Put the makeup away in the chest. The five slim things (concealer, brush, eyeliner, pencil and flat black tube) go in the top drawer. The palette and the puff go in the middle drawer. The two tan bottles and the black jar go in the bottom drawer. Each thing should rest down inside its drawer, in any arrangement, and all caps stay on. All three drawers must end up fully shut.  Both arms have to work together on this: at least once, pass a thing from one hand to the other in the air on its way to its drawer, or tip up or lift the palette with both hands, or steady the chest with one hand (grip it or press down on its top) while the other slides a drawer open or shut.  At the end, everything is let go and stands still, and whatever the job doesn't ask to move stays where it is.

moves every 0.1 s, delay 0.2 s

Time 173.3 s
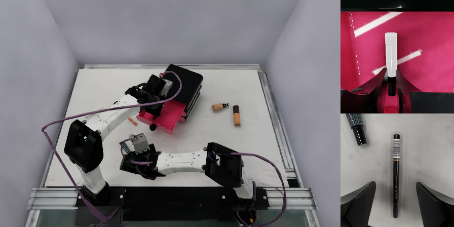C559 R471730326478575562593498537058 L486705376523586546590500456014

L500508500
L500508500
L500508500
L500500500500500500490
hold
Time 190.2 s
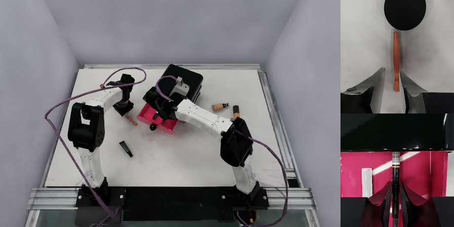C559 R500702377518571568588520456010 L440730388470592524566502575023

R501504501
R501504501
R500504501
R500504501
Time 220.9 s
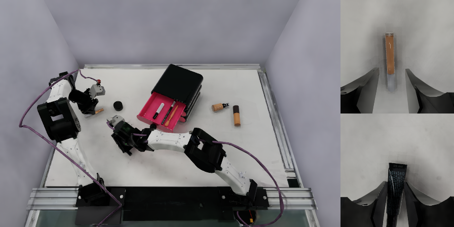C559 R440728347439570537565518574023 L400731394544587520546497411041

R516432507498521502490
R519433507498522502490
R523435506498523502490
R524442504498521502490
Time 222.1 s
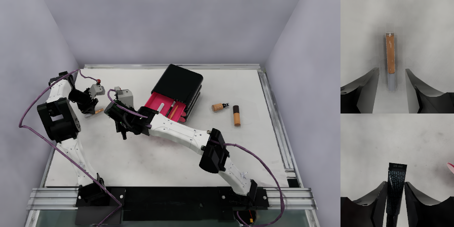C559 R450690355460569560591526531023 L400730394544587521546498411041

R557479523499533498490
R558487524499533496490
R559497524499533494490
R559505524499532492490
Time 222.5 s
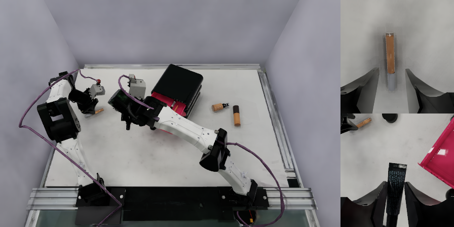C559 R463679363476568569595531502023 L400730394544587520546498411041

R561512524499531490490
R549512517499524491490
R549511516501523491490
R547508515502522491490
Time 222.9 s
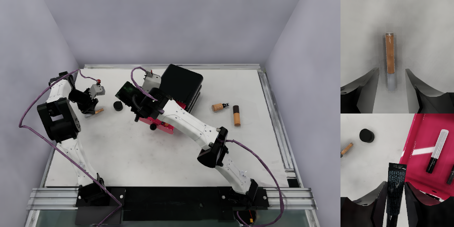C559 R475681370496570571594527478023 L400730394544587520546498411041

R544507515502520491490
R542510514502518491490
R537512513502515492490
R533513510502513492490
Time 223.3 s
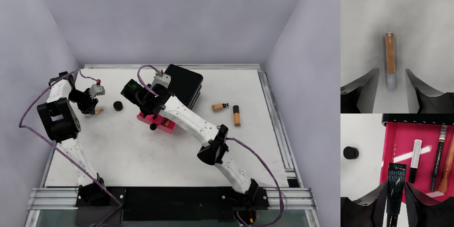C559 R483685374510571570590523464023 L400730394544587520546498411041

R528504507504510495490
R521491507506508499490
R518487506507506500490
R517485505507505500490
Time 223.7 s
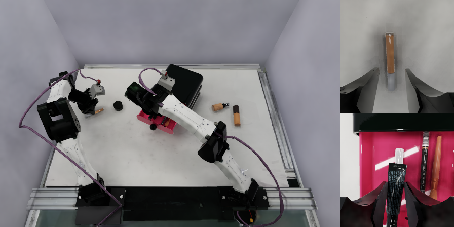C559 R488693376519572567589517458023 L400730394544587520546498411041

R517489504506505499490
R517489504506505499490
R516486505506504500490
R516483504506504500490
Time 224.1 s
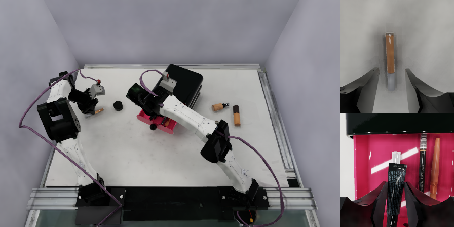C559 R489696377520571567589516457023 L400730394544587520546498411041

R515480503506504500490
R514478502506504500490
R514479500506503499490
R515479500506503499490
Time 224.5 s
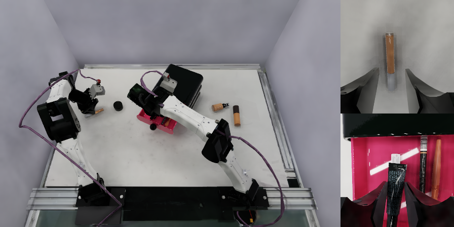C559 R489696378520571567588517456023 L400730394544587520546498411041

R515479500505503499490
R515479500505503499490
R515479500505503499490
R515479500505503499490
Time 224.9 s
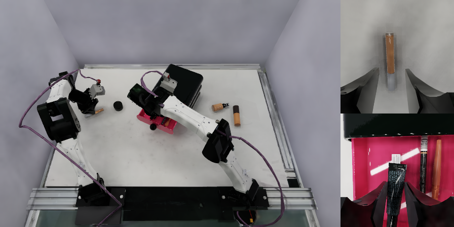C559 R489696378519571568588518456023 L400730394544587520546498411041

R515479500505503499490
R515480500505503498490
R515480500505503498490
R514482500504503498490
R513486499503503498490
R512488499503503498490
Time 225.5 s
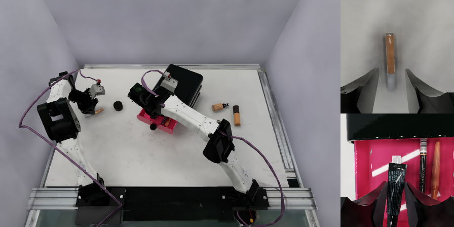C559 R489694378519570569588519456023 L400730394544587520546498411041

R512488499503503498490
R512488499503503498490
R512489499502503498490
R512489498502502498490
R511489498502502498490
R510490499502502498490
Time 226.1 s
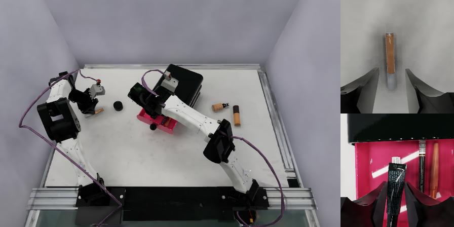C559 R490694378520569569588519456023 L400730394544587520546498411041

R509491499
R509493499
R508493498
R508493499
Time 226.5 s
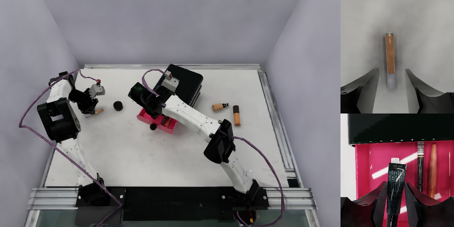C559 R490693378520569570588519456023 L400730394544587520546498411041

R507493499
R509495498501501499490
R511496498502500500490
R511498498
R507498500503500502490
R502498503503500502490
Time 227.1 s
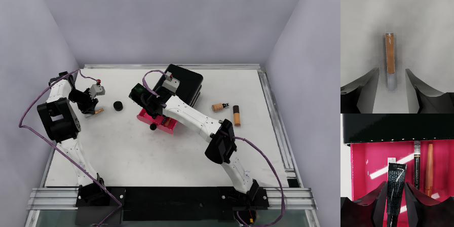C559 R493694377522569569588517455023 L400730394544587520546498411041

R501502502
R502503502
R503504501
R503504501
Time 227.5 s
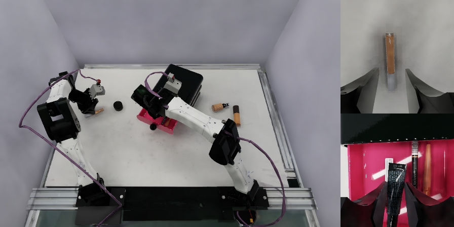C559 R492695377520568570587520455023 L400730394544587520546498411041

R503501501
R503501501
R504501501
R504501501
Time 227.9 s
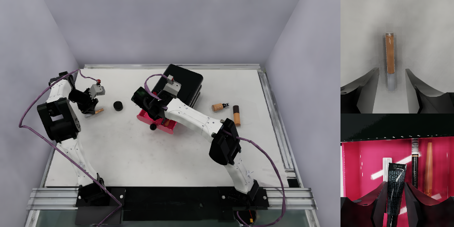C559 R492699377520568570587520455023 L400730394544587520546498411041

R504501501
R503501501
R504501500
R504502500
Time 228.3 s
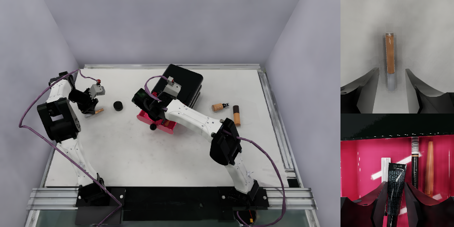C559 R492701377520568570587520455023 L400730394544587520546498411041

R504502500
R503503500
R503503501
R503506500500499498490
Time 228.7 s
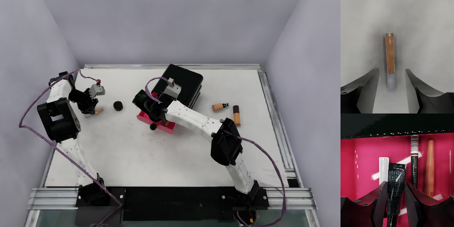C559 R493702377520568571587521455023 L400730394544587520546498411041

R504509500
R504512499499500497490
R500500500500500500490
hold
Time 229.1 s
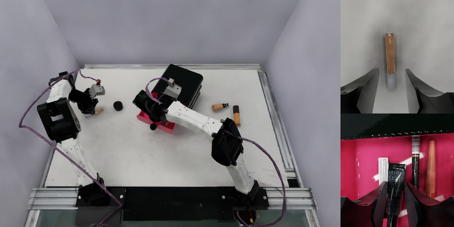C559 R492702378519567572587522456023 L400730394544587520546498411041

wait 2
L498503500
L496505500
L495507500
L493510500
L493510501
R501503499 L492513501
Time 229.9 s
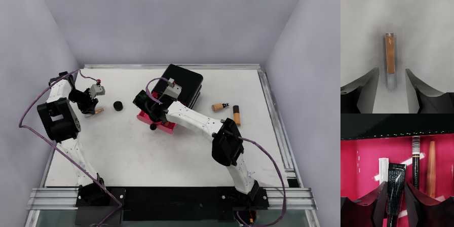C559 R492701378519567572587523456023 L400730394544587520546498411041

R501503499 L492515500499500500500
R501503499 L491518500
R501503499 L491520500
R501503499 L492520500
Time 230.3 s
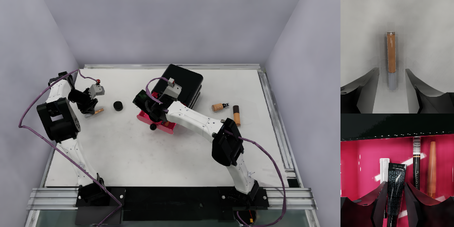C559 R492701378519567572587523456023 L399731394544587521546498411041

R501503499 L493520500
R501503499 L494520499
R501503499 L495519499
R501503499 L495521499
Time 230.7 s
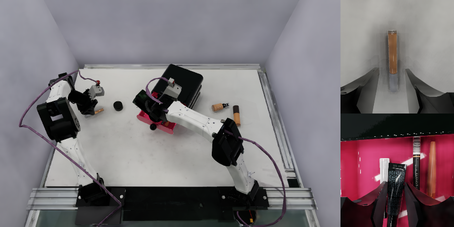C559 R492701378519567572587523456023 L399733394544587521546498411041

R501503499 L495521499
R501503499 L495521499
R501503499 L495521499
R501503499 L495521499
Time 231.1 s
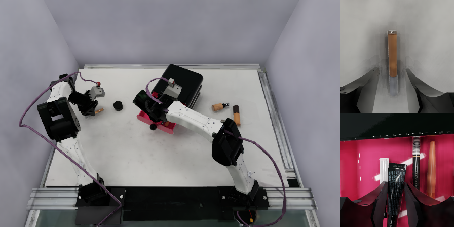C559 R492701378519567572587523456023 L399736394544587521546498411041

R501503499 L495521499
R501502499 L495521498
R501503499 L495522499
R501503499 L495521499
